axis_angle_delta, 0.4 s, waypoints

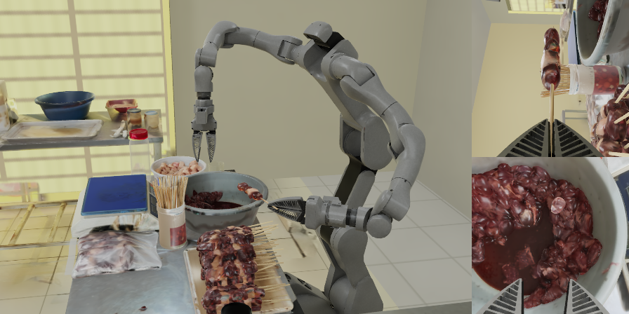R 469 -84 226, 7 18 -98, 92 -39 -1, 45. L 384 404 225, 77 -64 -1, -1 1 -100, 2. Camera 968 1692 905, -32 -88 -34, -94 34 0

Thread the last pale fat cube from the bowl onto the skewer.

right position: 0.7 -5.6 -0.3; rotation: -0.09 0.02 -1.00 7.4; gripper: 4.6
left position: 0.0 0.0 0.0; gripper: 0.0
